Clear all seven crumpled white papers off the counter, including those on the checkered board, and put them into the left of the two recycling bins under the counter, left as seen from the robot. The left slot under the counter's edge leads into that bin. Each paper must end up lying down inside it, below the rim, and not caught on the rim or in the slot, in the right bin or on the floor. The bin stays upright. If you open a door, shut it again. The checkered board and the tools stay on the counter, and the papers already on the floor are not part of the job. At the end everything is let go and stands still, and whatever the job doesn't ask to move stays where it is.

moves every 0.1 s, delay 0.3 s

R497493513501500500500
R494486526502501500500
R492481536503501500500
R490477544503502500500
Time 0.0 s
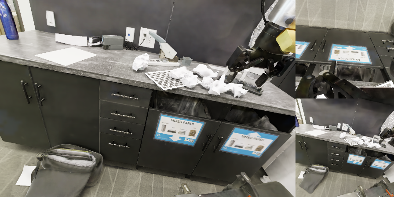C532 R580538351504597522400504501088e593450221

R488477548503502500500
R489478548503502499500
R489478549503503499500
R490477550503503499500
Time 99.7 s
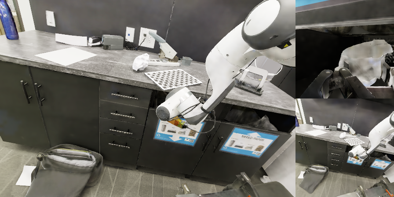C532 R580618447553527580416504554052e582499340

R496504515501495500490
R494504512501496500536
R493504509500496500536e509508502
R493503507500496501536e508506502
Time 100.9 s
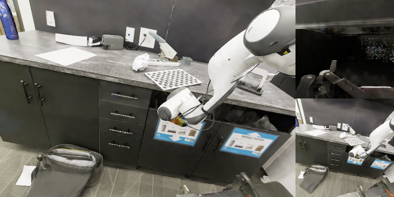C532 R580619452550526583414504550088e586504341

hold
hold
hold
hold
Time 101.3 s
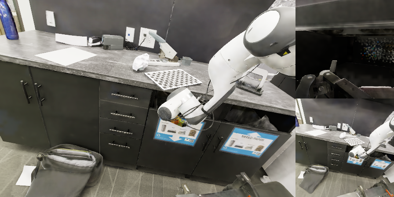C532 R579620453549527583413504550088e586504341

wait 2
R498496485499498501500
R495493471497496501500
R493490457496494502500
R495487460497495502500
R496480456497495503500e517457487
R497475453496495504500e520453484
R497472448496495505500
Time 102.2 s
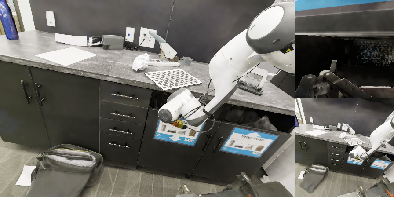C532 R577621448546529584412506547088e587501341

R501474456497496503500
R498466449496495505500
R493458441495494507500e517437466
R490446436494494510500e519426454
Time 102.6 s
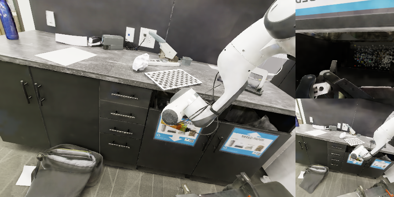C532 R574618437541535584409506542088e592492338

R496453449496496508500
R499447449496497508500
R495442453495499511500
R488434454494500514500e500432435
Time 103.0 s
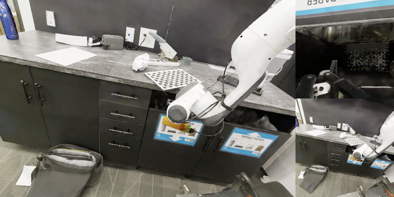C532 R569609425533543584407502536088e596480331

R480427466494503516500e494436433
R476425476495505518500
R469434493496506518500
R463443506497507518500
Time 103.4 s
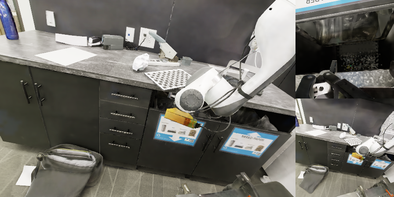C532 R563595416523552582405493531088e599465320

R464457515498508516500
R466469521498507515500
R469478523497507513500
R479489517497506510500
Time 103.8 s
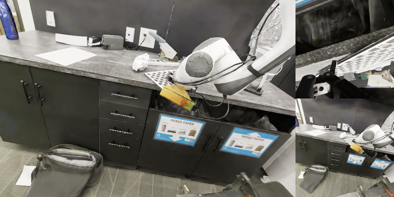C532 R551576416515559579409477534088e597454307

R477493519497505510500e507512516
R473494522496505511500e508516520
R469493526496505512500
R476495521496505510500
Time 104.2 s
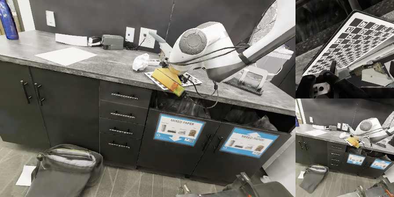C532 R542567422511561579414466538088e596454307

R475496523496504510500
R472496524495504510500
R467494527495504511500
R473496521496504509500
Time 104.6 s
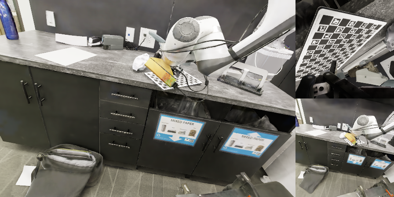C532 R533562429507562578418459540088e597457312

R471497523496503510500
R470497524495503510500
R467496527495503511500
R472498522495503509500
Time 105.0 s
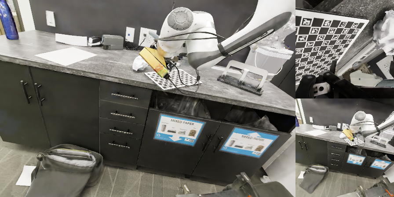C532 R526559436502564577423452542088e598462317

R474500520495503509500
R477502517495502508500
R478503515495502507500
R480503512496502506500
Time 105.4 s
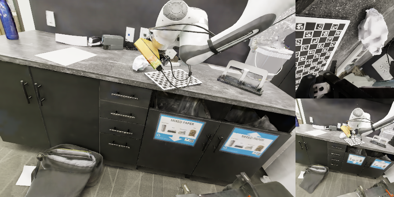C532 R518555444498565576427447543088e597467322

R482504509496502505500
R484505507496502504500
R486505505496502504500
R487505504496502504500
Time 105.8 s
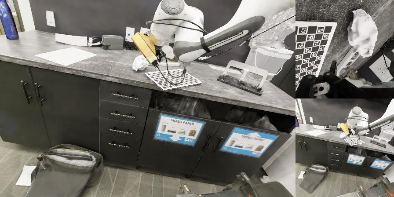C532 R513553449494566575431443544088e596471326

R488505503496502503500
R488505503496502503500
R489506501496502503500
R491507499496502502500
